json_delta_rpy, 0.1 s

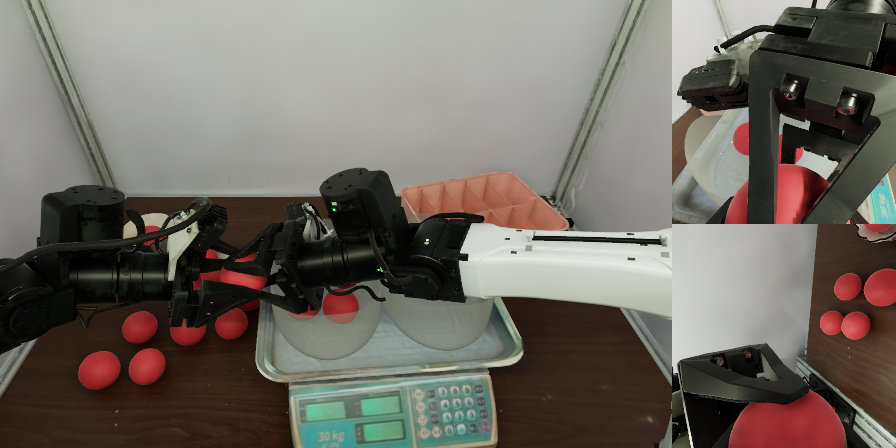R 215 125 261, 15 92 -35, 7 -37 -93, 54. L 216 126 260, 31 -90 -31, -95 -29 -12, 57. Camera -162 14 657, 77 -1 -64, -1 -100 0

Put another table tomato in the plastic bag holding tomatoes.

{"right": {"position": {"x": 0.8, "y": -1.1, "z": 0.1}, "rotation": {"roll": 0.2, "pitch": -0.1, "yaw": 0.0}, "grip": 0.54}, "left": {"position": {"x": 0.0, "y": 0.2, "z": -0.4}, "grip": 0.80}}
